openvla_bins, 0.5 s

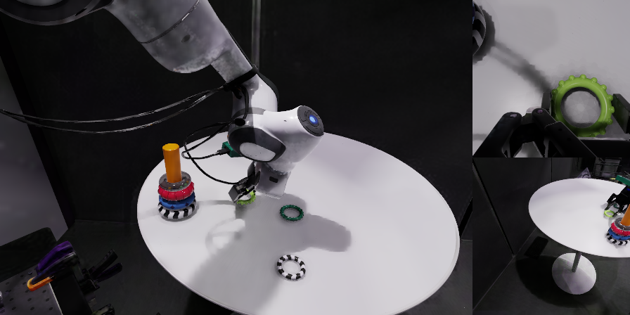R 20 105 784, -35 51 79, 78 -30 55, 66. Camera 491, -1 -88 -48

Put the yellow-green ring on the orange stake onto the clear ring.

95 60 85 128 128 128 135
